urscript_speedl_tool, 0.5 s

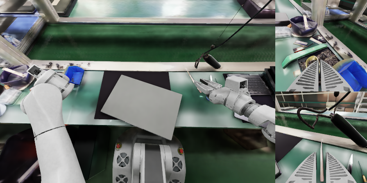R 329 511 323, -28 52 81, 95 1 32, 29. L -460 510 328, -59 66 46, 52 -12 85, 3. Base. Camera 554, -1 89 46, 100 1 0

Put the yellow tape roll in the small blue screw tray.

speedl(in_tool([0.002, 0.000, 0.000, 0.00, 0.00, -0.01]), a=5) # right
rq_move(190) # right
speedl(in_tool([0.066, -0.010, -0.072, -0.14, -0.04, 0.13]), a=5) # left
rq_move(255) # left
set_base([0.000, 0.000, 0.000])
